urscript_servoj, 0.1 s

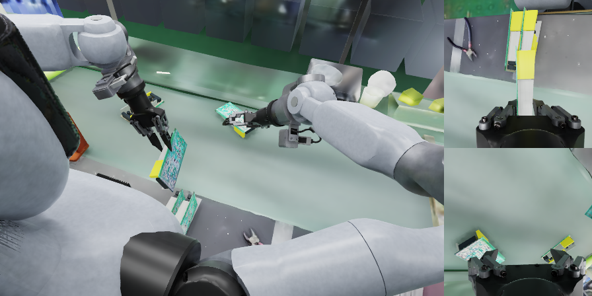R joints -125 -36 82 102 -58 34 6, 515 -83 128, 24 66 -71, -58 69 44, 89. L joints 124 37 -100 -116 -22 -25 65, 338 58 163, -12 -39 -91, -16 91 -37, 26. Camera -60 -243 755, 59 21 -78, 34 -94 0
servoj([-2.1819, -0.6340, 1.4317, 1.7819, -1.0152, 0.5864, 0.1071]) # right
rq_move(3) # right
servoj([2.1682, 0.6394, -1.7476, -2.0189, -0.3898, -0.4337, 1.1313]) # left
rq_move(181) # left

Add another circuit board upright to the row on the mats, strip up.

servoj([-2.1952, -0.8906, 1.3680, 1.5435, -1.2052, 0.5628, 0.2632]) # right
rq_move(1) # right
servoj([2.1222, 0.7104, -1.7286, -2.1384, -0.4063, -0.3459, 1.2492]) # left
rq_move(255) # left
